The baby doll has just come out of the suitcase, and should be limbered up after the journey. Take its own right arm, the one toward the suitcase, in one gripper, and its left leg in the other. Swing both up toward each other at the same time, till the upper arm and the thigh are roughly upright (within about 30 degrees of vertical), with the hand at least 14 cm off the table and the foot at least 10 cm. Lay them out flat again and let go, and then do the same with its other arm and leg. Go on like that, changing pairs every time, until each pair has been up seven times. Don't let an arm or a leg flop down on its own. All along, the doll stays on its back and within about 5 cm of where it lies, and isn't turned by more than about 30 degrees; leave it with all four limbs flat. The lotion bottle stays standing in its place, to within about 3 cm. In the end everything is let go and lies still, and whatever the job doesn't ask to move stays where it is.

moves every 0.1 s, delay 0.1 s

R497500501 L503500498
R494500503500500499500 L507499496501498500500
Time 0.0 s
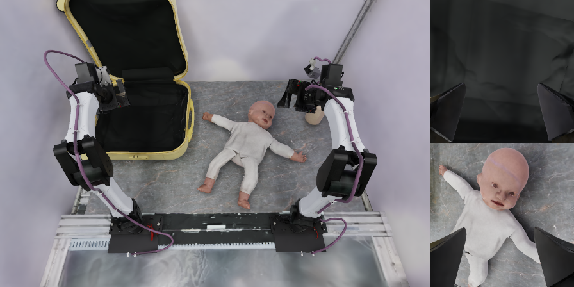C560 R571684399463568563591540510088 L400691404499579562597485521088

R485501505500498497500 L519499489
R476501507501496496500 L529495483503497501500
R478500508501496497500 L528486487506498502500
R477499509502495497500 L530477489509499503500
R478497512503495496500 L528477490510498503500
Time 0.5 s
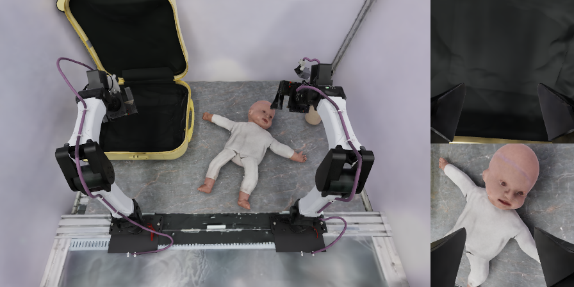C560 R563687399462571559592537515088 L410695397500582558597485521088

R474495513504494496500 L533485486508498502500
R479491513505495497500 L527488490506499501500
R479489514506493496500 L527487490507499501500
R480488515506493496500 L526487489507498502500
R475489516507490495500 L534490483507498502500
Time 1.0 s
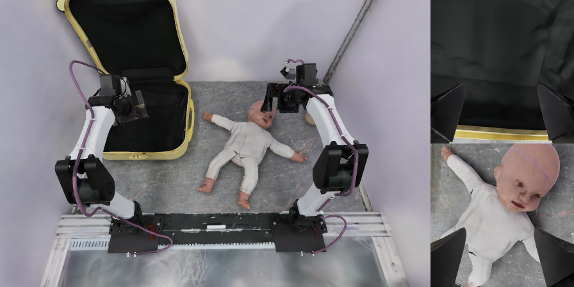C560 R555689400461573556592533522088 L421694390499581559597487520088

R479491513505492496500 L528487489507499501500
R480493510505491496500 L526487490507499501500
R481492511505491495500 L525489489507498501500
R478493511505490495500 L531493484506499501500
R474494511505488494500 L539491482507501501500
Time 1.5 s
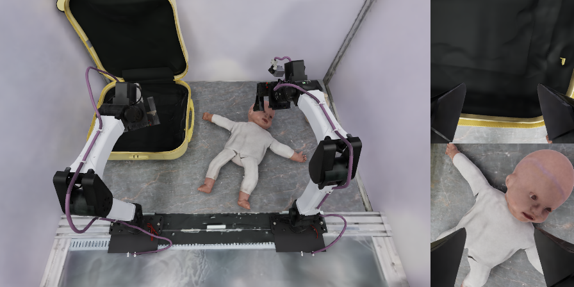C560 R547690403458574552590528533088 L435694382501580560598488515088

R474496510504487494500 L538489483508500501500
R479496509504488494500 L531490486508498501500
R480496509504488494500 L530492485507498500500
R479497508504487494500 L530492485507498500500
R481496508504488495500 L526492487506498500500
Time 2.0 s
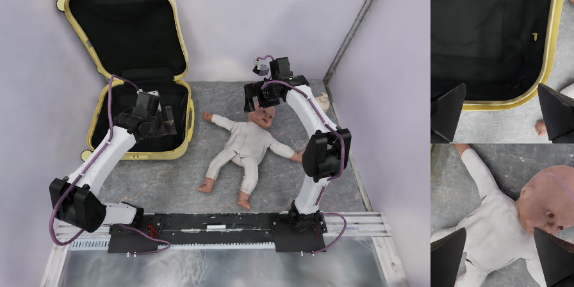C560 R536693405455577545585521549088 L452694374504577563599488508088

R480498508504488494500 L529493486507499500500
R480499508504487494500 L529494485506499501500
R482498508504489495500 L525495486506499501500
R481499508504488495500 L528494485506500500500
R482500507503488494500 L527495484506499501500
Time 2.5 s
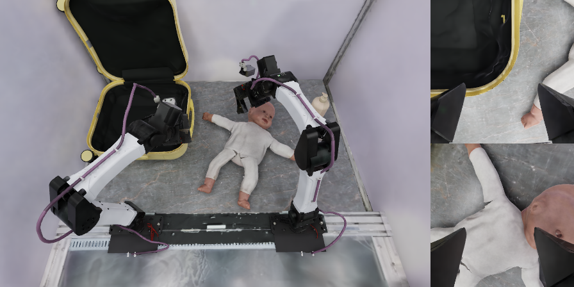C560 R530696407454579540579516559088 L464693368507575565599489502088

R484499507504489495500 L525496485505499501500
R483500507504488495500 L528498484505500501500
R483502505503487495500 L528499486505500501500
R484500507503488495500 L529500487505500502500
R483502507503488495500 L532499485505501502500
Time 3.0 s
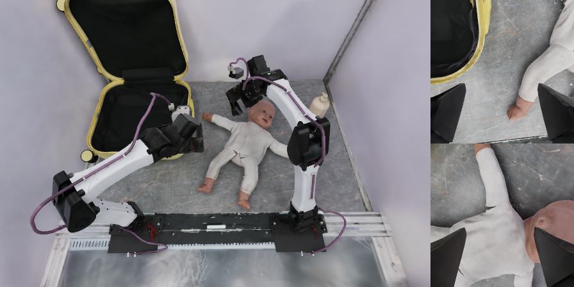C560 R524699409454582534570510570088 L477694359512573567599490494088

R484503506503488495500 L533497487506501501500
R484504506503488495500 L537494486507502500500
R483505507503488495500 L540491487508503499500
R483506507504489495500 L541490487509504498500
R483507507503489495500 L542491488509504498500
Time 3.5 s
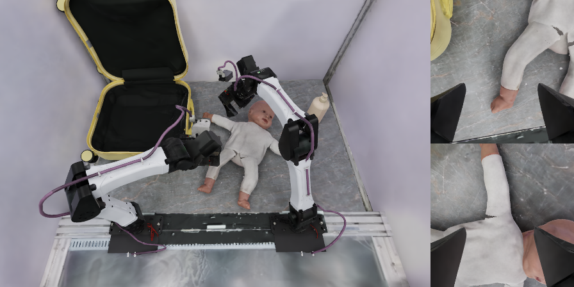C560 R517704411455585528559505580088 L493699349516573567598495483088

R487503505503491497500 L533489494508502497500
R486504508504492498500 L536489494509502496500
R485506510504493498500 L538489494509503496500
R480509513505493498500 L545491489509506496500
R481507513505494499500 L540491492508505496500
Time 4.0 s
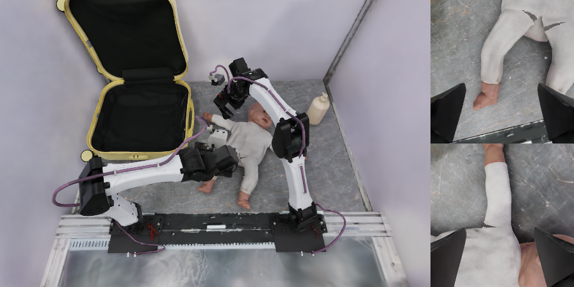C560 R513708413455586526553502585088 L504701343520571568596498474088

R482511510504496500500 L539493493508504495500
R483510512504499502500 L540494493509504494500
R481511517506500503500 L546495489509506494500
R482510516505501503500 L541495491508505494500
R483514513504501503500 L540499492508504494500
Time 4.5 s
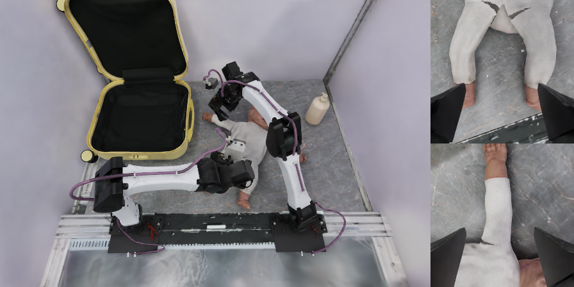C560 R507716415455586526549500587088 L517706336527569567593499464088

R484517510503501502500 L539502494508503493500
R485519509502501502500 L542507491508504493500
R488518507 L536504493507503494500
R489522505 L531509495506501494500
R491523504 L526513499505499493500
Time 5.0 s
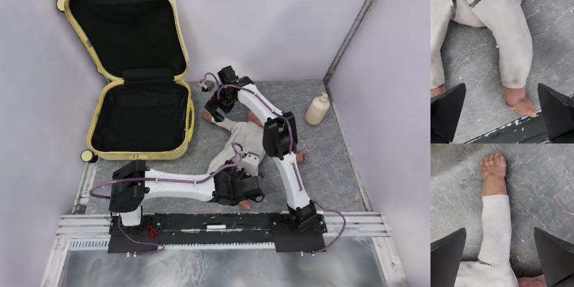C560 R504721417455585527549499587088 L526714331531567567591499459088

R490522504 L525519499505499493500
R490521504500501501500 L519524499504499495500
R490519504 L511526500504499497500
R492517503 L506522501504498498500
R493513503 L505515502504498497500
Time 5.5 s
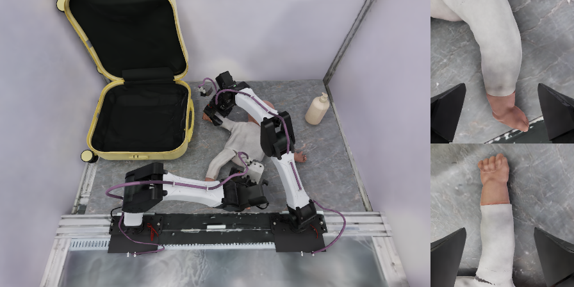C560 R502729418455585526549499587088 L530726330532567567590499457088

R494511502499502501500 L505510503504498497500
R494509503 L504508503504498497500
R494509502 L502507503504498498500
R493507502 L501507502504498499500
R493504503 L500506502504498499500
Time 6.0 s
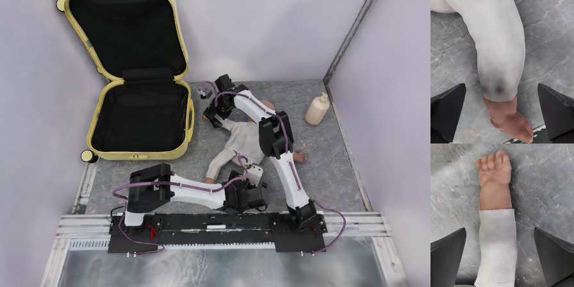C560 R502732418455586525549500587088 L530730330532567567590499457088

R493504502 L500505502504498500500
R495506500500501501500 L498506502503498500500
R496507500 L499504503503498500500
R496505500 L500502503503498499500
R496504500 L501500503504498499500
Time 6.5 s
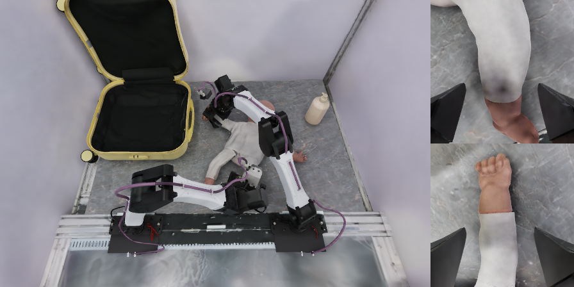C560 R502733418455586525549500587088 L529732330531567567590501457088

R496504500 L501499503504498499500
R496504500 L501499503504498499500
R496504500 L501499503503498499500
R497503500 L501499502503498499500
R499502500 L501498501
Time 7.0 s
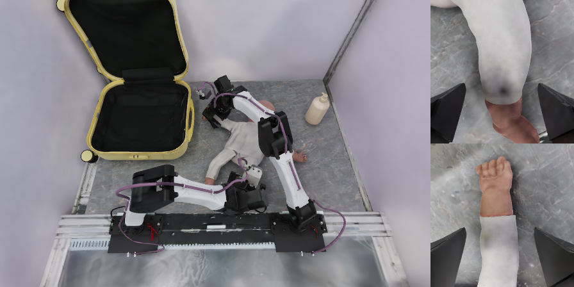C560 R501734418455585526550500587088 L529732330531566569591501458088

hold
hold
hold
hold
hold
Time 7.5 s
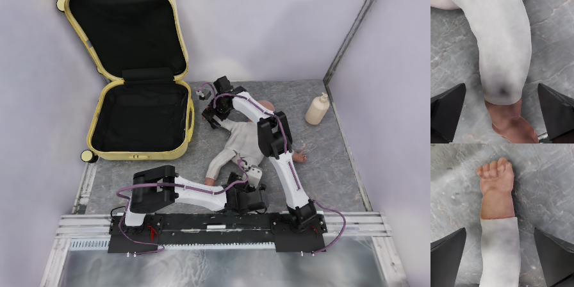C560 R501734418455585526550501587088 L530732330530565570591501459088

R501499500500500500460 L500500500500500500460
R501499500500500500460 L500500500500500500460
R495493507504499504460 L497502498497501501460
R488486513508499509477 L494503496495501503479
R486476515512498515482 L492501494492501505482
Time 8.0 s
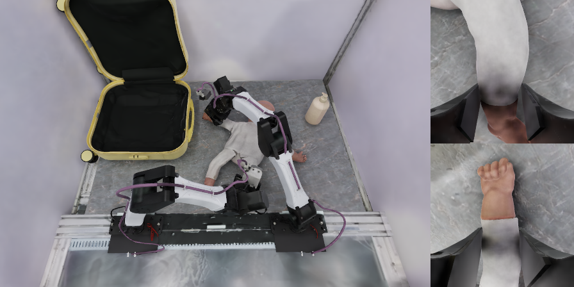C560 R501734418455585526550500587043 L530732330531564570591501459047

R483464517517497521485 L491499492489501506484
R483456516519497525485 L491495491486502507484
R484448513520496527485 L491492489485502507484
R486443511520496528490 L490489489484503507490
R488437509520496528490 L490487489485503507490
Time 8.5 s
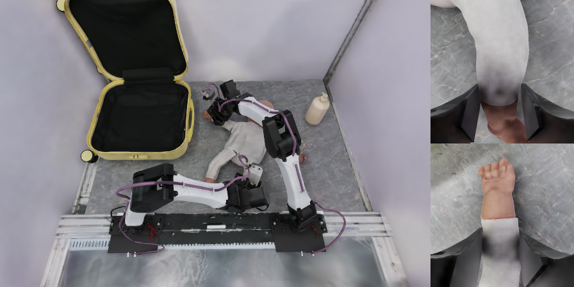C560 R500732418441573535550499586043 L530731330529570565592499460047

R492433507520496528490 L489484490485503507490
R495430504520496528490 L489480489486503506490
R499430502519497527490 L488477491486503506490
R502433499518497525490 L488474492487503506490
R505438498517497524490 L489470495488503505490
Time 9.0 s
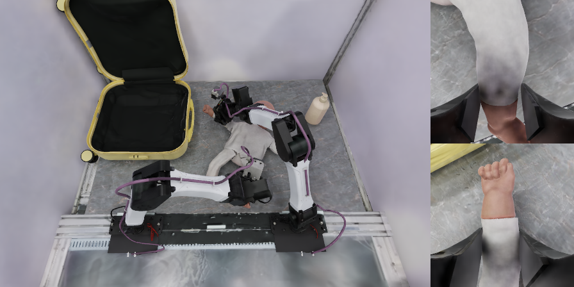C560 R501722417426550545550497586043 L530727330526578556592498461047

R507442496517497523490 L490466496489503505490
R509446495516497522490 L491463500491503504490
R510448493515497521490 L493461504493504503490
R511451492515497520490 L495461509495504502490
R512454492514497519490 L497461514497504501490
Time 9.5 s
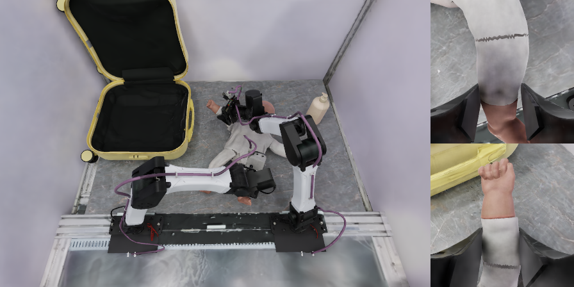C560 R505714414418527550551496586043 L530720330524584549592497461047

R513457491514497518490 L500462520499504500490
R514459490513497517490 L502464525500504499490
R514461490513498517490 L504468530501504499490
R515464489512498516490 L506472534501503498490
R514469490510498514490 L508478535502502498490
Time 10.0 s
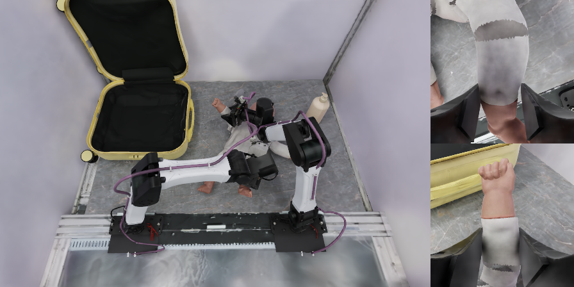C560 R511708411415506552552495586043 L531709337525585547591497458047

R513474491509498512490 L509484535501501497490
R510480493506498510490 L509489531501500497490
R509486494505499509490 L509493528500500497490
R506491497503499506490 L507496521499499497490
R505495498501499504490 L506498517499499497490
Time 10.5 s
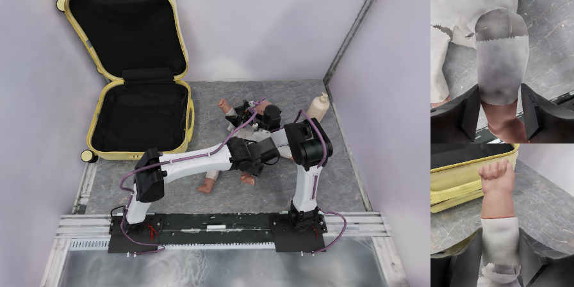C560 R514707409415498552553496585043 L533706345525583550591497459047

R503503499497499500490 L504499509499499497490
R502510500494500497490 L504498505499498496490
R500516501490500493490 L503499498499497496490
R499522502487500489490 L503500492499497495490
R496526503484500485490 L502503483499497494490
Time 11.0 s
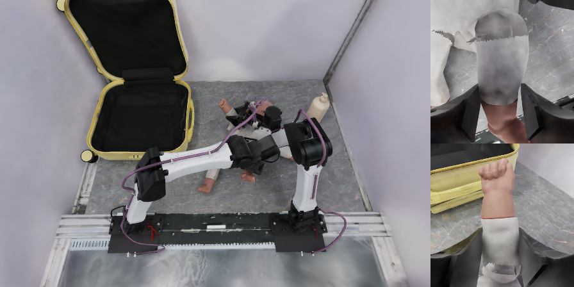C560 R514707409414501552551496586043 L533706345525582551592496460047

R495529503482501483490 L499506477499497494490
R495531502481502481490 L499509472498498495490
R496532502481503480490 L499510471498499495490
R498534501480503479490 L501512476499499494490
R499534500480502478490 L502513480501499493490
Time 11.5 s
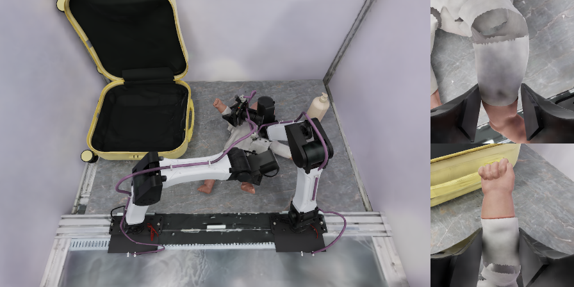C560 R509710412415518550550497586043 L532712335526583550592496460047

R500535498480502477490 L504513488503499492490
R500537496480502477490 L506510494506499492490
R501539496480502476490 L507505500509499491490
R501541496479501475490 L507501504511499491490
R503543494479501474490 L507500506512498491490
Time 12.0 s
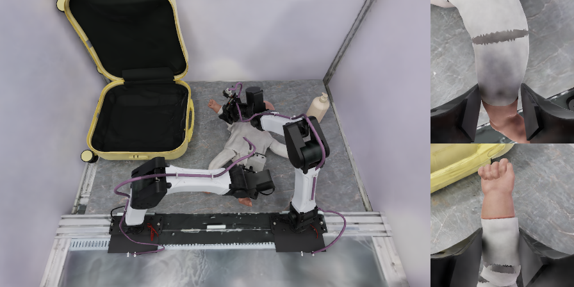C560 R505714415423542547551498586043 L530725329526581552591496460046

R505543492479501474490 L507498507512498491490
R508543489479501473490 L507497507512498491490
R510543487478501472490 L507498508512499491490
R512543486478500472490 L507499508512499492490
R513542484478500472490 L506500508512499492490
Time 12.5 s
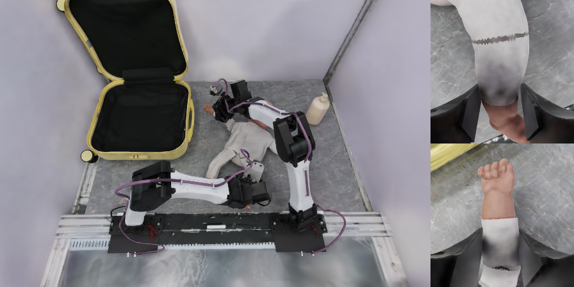C560 R501723418435566539551499586043 L530730329529573562591499459046

R513538485481500474490 L506501507511498493490
R513533486483500477490 L505502506509498494490
R514525486486500482490 L505500506507498495490
R512517488490499486490 L504502505505499497490
R510510490492499489490 L503504505504499498490
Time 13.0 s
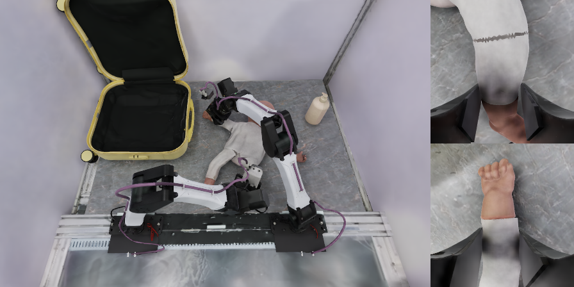C560 R500733418449581529551501586043 L530732329531566568591500459046

R508509493493499491490 L502506505503499498490
R507509493494499492490 L501507505503500499490
R505508495496499494490 L500508504
R503508498497499496490 L499509503501500501490
R501508500498499497490 L497509503
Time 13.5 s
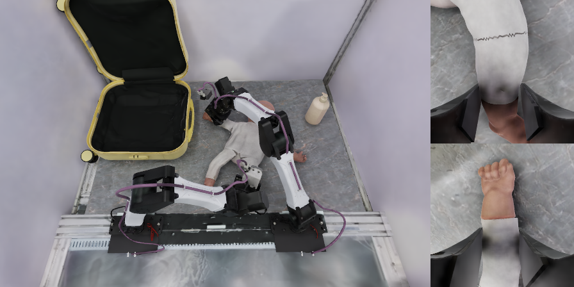C560 R501734418453584527551501586043 L530732330532564570591499459046

R501507500498499497490 L497509503
R501507499499498497490 L497509503
R501507499499498497490 L497509502
R501507500499498497490 L497509502
R501507499499499497490 L497509502
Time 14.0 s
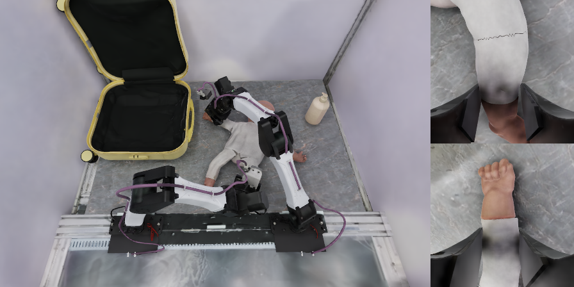C560 R501734418454585526551501586043 L530732330532564570591499459046

R501507500 L497509503
R501507499 L497509503
R500506499 L497509503
R500506499 L498509502
R500506499 L498509501
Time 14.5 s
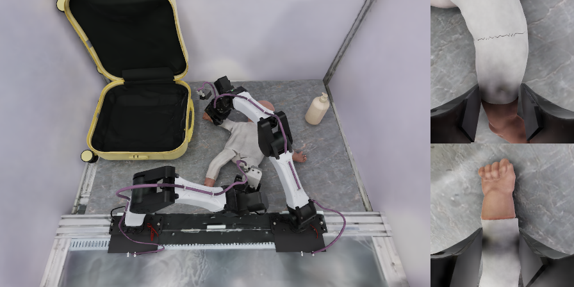C560 R500734418454585526551502586043 L530732330532564570591499459046

R500506499 L498508501
R500494499500499499540 L498496500500501502538
R500481499500499499540 L498484500500501502538
R503469497501498500540 L495480500500501503532
R504453496502498504509 L493477501499501505500
R512443492505498507505 L494466502500501503500
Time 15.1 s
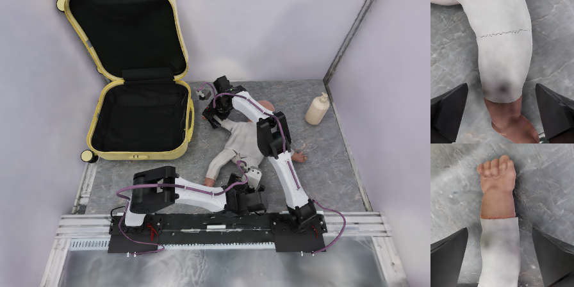C560 R501734417457587523550501587087 L528733329529565570591503459083

R519429490507498510500 L497456503
R514430492508498510500 L498459502
R517426497511499513500 L495457505500501498500
R520434495511499513500 L490458507499501497500
R527448484508499512500 L483461510
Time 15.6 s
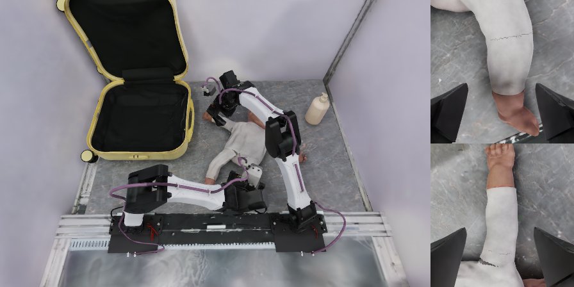C560 R508722413453585526549501587087 L527726330529566570591504459083

R530449483509498513500 L478463512499500497500
R529448484511498514500 L472472512
R528448483512498515500 L467482510497501501500
R528451481513497515500 L466488509497502502500
R528455478513496515500 L468489509496502501500
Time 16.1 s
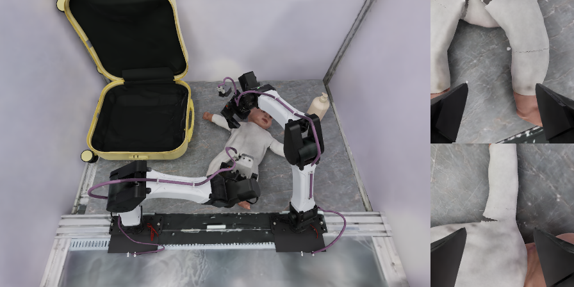C560 R524713403447580529550502586087 L517718336528564571593502463083

R519462485511496513500 L477489505497503501500
R519465484511496513500 L480489504497503500500
R520468482511496513500 L480490504497503499500
R519473479509496512500 L481493503496503500500
R523471478510496512500 L481491506497503498500
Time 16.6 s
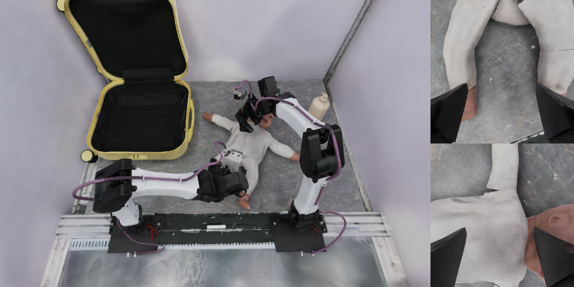C560 R534710396442575532550502587087 L508717339525566571593503464083

R523470478512495513500 L484490506497503497500
R521475476511494513500 L483492504497503498500
R525478473511494513500 L484492505497503497500
R524480474512494513500 L487492505498503496500
R526483471512494513500 L485495505498503496500
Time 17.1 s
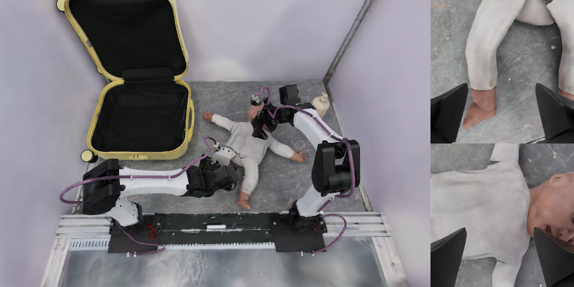C560 R545708388435567536549501587087 L501717342525567570594503465083

R527487470512495513500 L489497505498502496500
R526489471513495513500 L493498505499502495500
R523492472512494512500 L496499504499503495500
R523496474512495511500 L499504502499503495500
R523499475511495510500 L501506501499503495500
